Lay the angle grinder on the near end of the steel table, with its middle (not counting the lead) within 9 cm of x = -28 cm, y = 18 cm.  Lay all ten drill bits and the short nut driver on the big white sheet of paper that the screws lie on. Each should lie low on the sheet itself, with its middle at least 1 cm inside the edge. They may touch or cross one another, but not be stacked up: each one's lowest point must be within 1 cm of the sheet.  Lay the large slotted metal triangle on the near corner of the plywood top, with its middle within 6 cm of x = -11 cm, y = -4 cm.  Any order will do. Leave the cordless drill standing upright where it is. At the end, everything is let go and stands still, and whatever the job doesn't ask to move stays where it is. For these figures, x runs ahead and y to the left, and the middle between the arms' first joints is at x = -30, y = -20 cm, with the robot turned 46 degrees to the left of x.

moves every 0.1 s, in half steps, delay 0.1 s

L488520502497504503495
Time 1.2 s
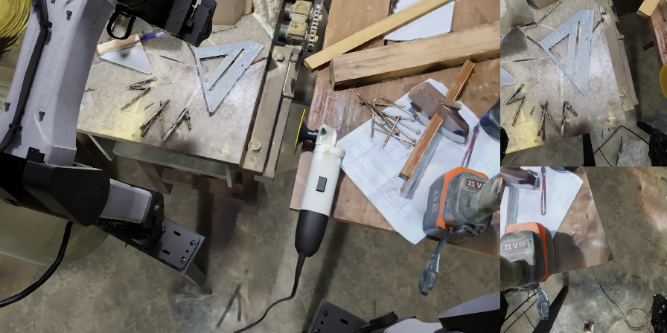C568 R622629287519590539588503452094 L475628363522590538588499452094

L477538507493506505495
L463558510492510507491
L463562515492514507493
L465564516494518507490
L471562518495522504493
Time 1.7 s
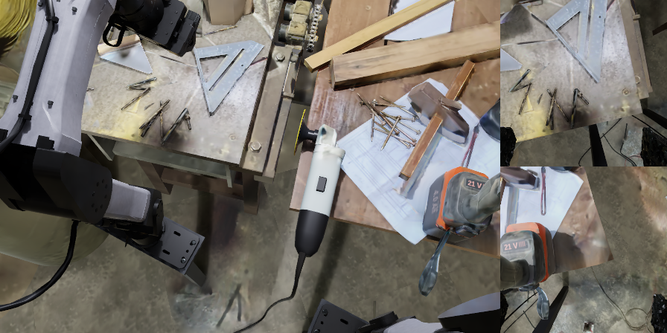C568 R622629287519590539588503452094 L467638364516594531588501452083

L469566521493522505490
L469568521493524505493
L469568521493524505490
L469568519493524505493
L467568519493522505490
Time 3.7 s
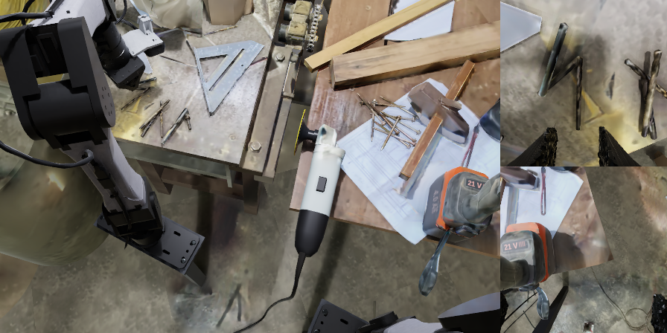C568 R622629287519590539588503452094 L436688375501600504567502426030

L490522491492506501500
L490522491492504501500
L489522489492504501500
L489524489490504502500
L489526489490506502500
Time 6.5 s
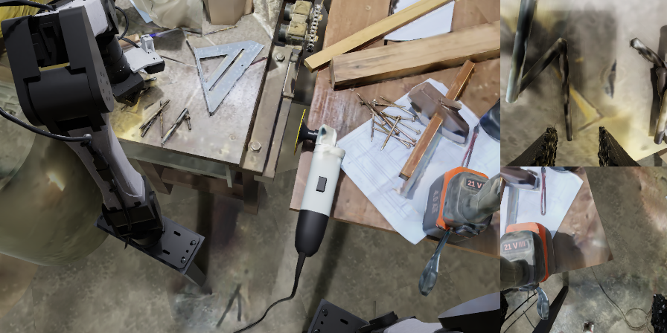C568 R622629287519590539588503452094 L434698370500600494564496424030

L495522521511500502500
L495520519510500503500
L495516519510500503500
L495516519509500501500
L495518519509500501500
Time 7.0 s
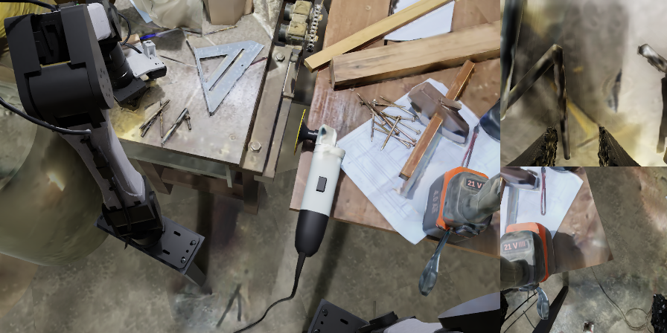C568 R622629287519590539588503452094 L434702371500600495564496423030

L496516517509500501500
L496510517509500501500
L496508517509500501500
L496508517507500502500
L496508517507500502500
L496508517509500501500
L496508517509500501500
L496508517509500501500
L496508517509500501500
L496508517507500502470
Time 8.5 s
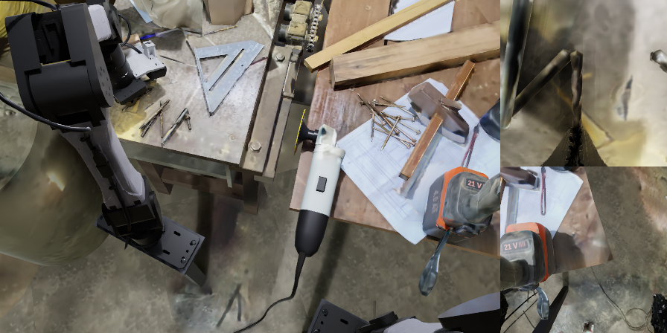C568 R622629287519590539588503452094 L434703372499600496564498424005

L498476507
L500446506
L527412498
L557380486504498499497
L589364476506494498497
L613368465503492497497
L620384449498488494497
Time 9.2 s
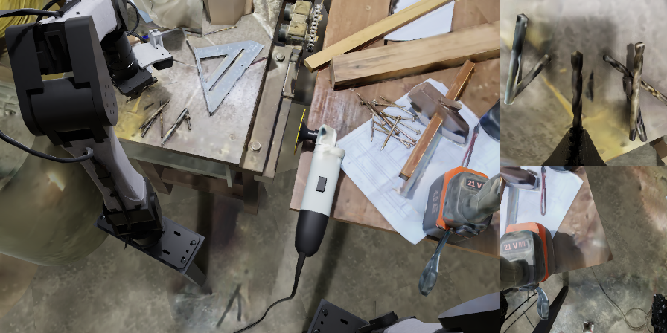C568 R622629287519590539588503452094 L442690370498600498564499423005

L617394442495484493497
L604404447495484493497
L591414454497482493497
L584428457499482492497
L584436457499484492497
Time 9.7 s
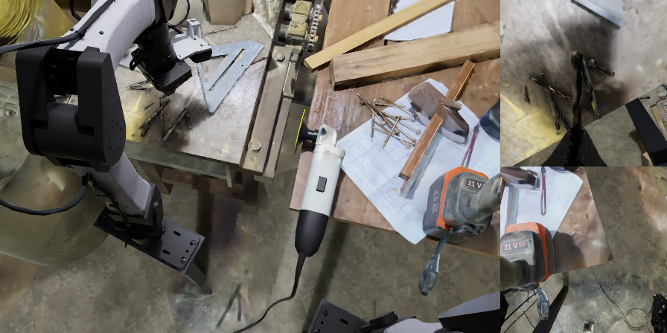C568 R622629287519590539588503452094 L462677362499600495565497424005

L586446456502486493497
L587450460502486493497
L587458460503486492497
L589460463503484490497
L589464463505484490497
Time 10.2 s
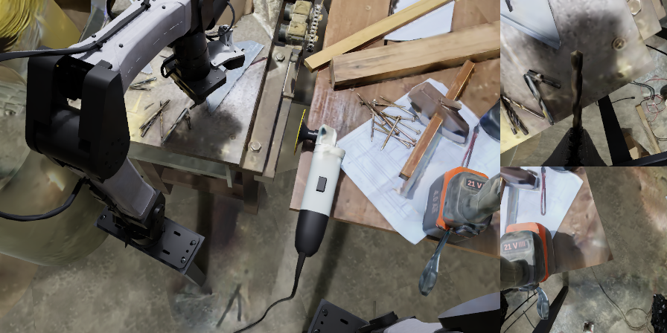C568 R622629287519590539588503452094 L478673355499600492567494426005

L591464464505484490497
L591466464503484490497
L593468468502484489497
L593472470500484489497
L593478468499486492497
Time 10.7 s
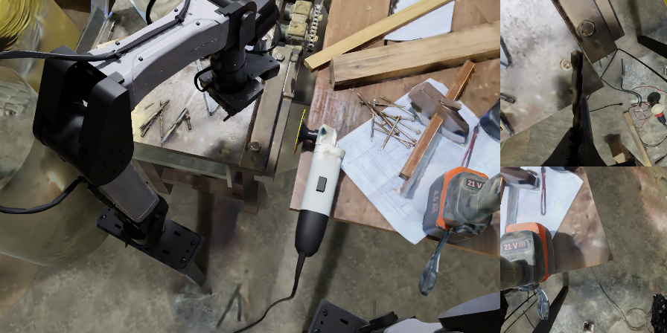C568 R622629287519590539588503452094 L495672347502600493570494429005

L595478469501486491497
L597478469500486489497
L598476470502486489497
L601476472502486489497
L602476471501488487497
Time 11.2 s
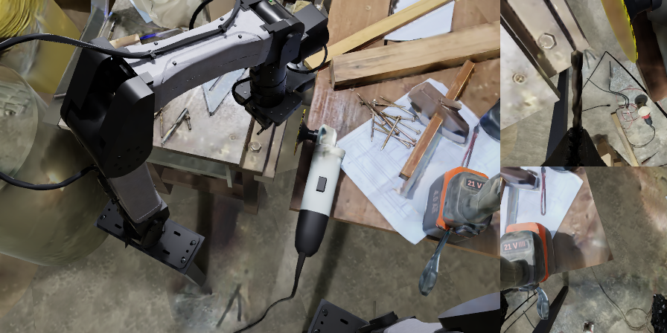C568 R622629287519590539588503452094 L510672340502600491572493431005

L604478470501488487497
L602480469501488487497
L604482468501488487497
L604488468499488487497
L604492468499488486497
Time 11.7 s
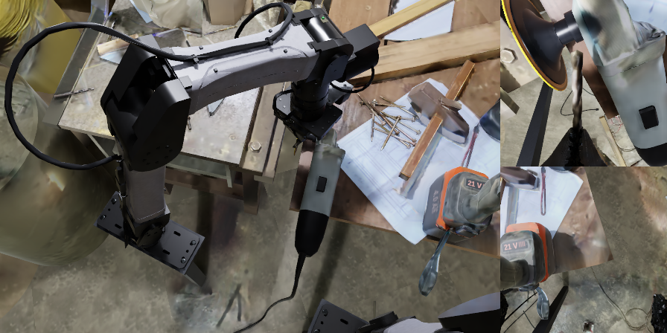C568 R622629287519590539588503452094 L527672334503600491575492434005

L601502467499488486497
L598508466499490486497
L599514468501490485497
L600518470501490485497
L600520470501490485497
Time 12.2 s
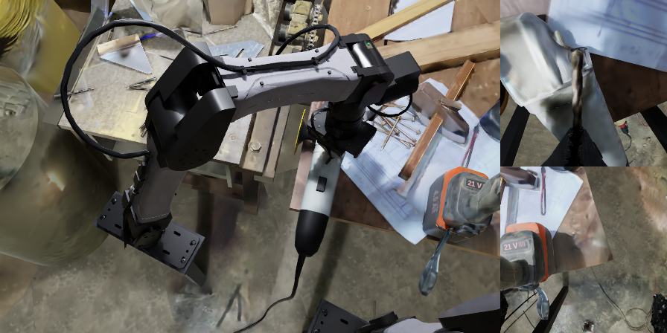C568 R622629287519590539588503452094 L542679327504599490577491437005

L602520469500492483497
L598522470498492484497
L590520471498492484497
L575510477498492484497
L558510484501494485497
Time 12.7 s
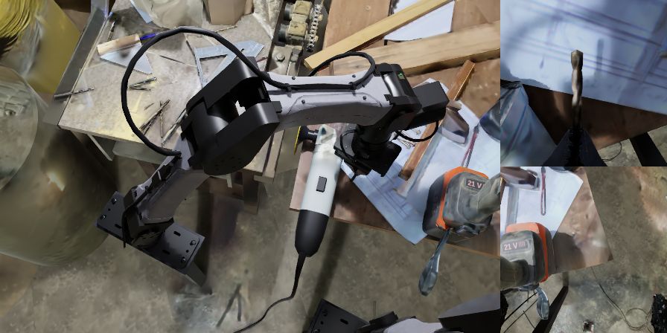C568 R622629287519590539588503452094 L555689323505599489579489440005

L549508487501496485497
L543510490501498487497
L536512488500500489497
L529514487499500492497
L525514486499500492497
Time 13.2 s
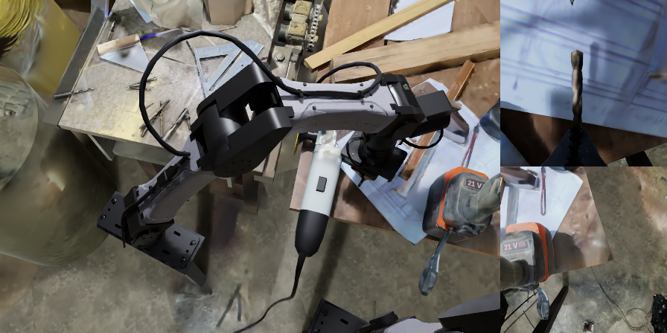C568 R622629287519590539588503452094 L559693322508599490580487441005

L520514486499500492497
L518514486500500494497
L518514486500500494497
L520510486500500494497
L518506486500500494497
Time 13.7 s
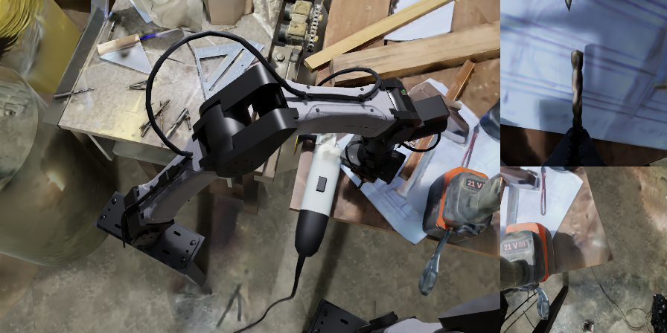C568 R622629287519590539588503452094 L560696322509599490580487442005

L518500486500502494497
L516498487500502494497
L515498488
L514496486
L513496489
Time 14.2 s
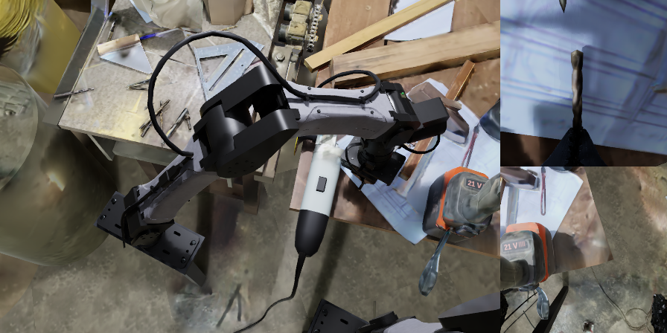C568 R622629287519590539588503452094 L560697322510599490580486441005

L510496492
L506496498
L504496500
L503498501
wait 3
L501498502500500500514
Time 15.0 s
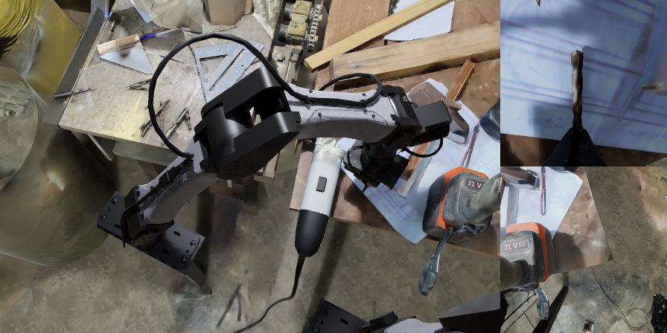C568 R622629287519590539588503452094 L562697320511599489579484441005

L501498502500500500507
hold
hold
hold
hold
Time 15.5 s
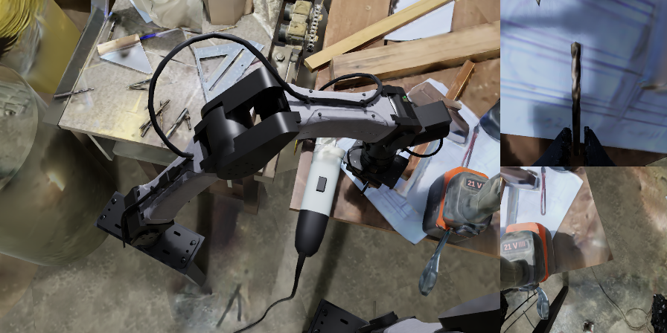C568 R622629287519590539588503452094 L562697320511599489579484441012

hold
L495470504
L491440505
L457412517501498502500
L421392524
L390378532502498506500
L377372537504498505500
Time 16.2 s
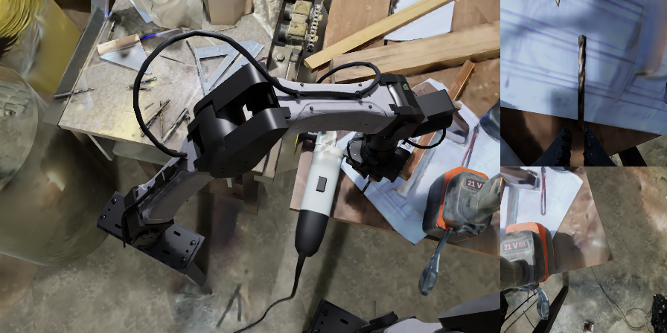C568 R622629287519590539588503452094 L558688322512599490580484442012

L379398532505502507500
L383430524502504512500
L386460521503504514500
L387472523503504514500
L385478524504504511500
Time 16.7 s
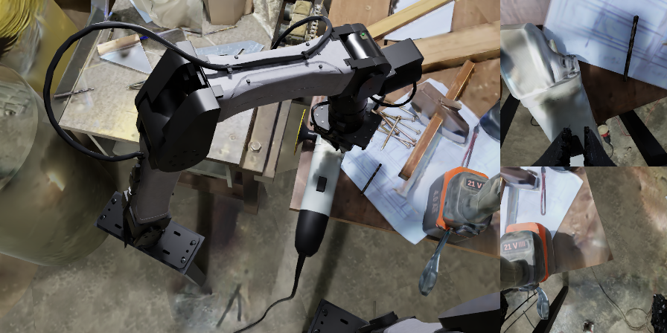C568 R622629287519590539588503452094 L542672329512599491582485445012

L388478527505504509500
L390484526507506508500
L392490527507506508500
L394498526507506508504
L395502528507506508500
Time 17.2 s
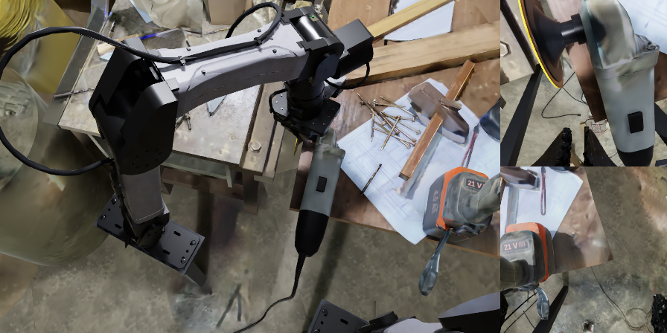C568 R622629287519590539588503452094 L524671335509599491583488446012

L399508527508506505500
L403512527508508505500
L408516527510508503500
L414520532511508502500
L415522531511508502500
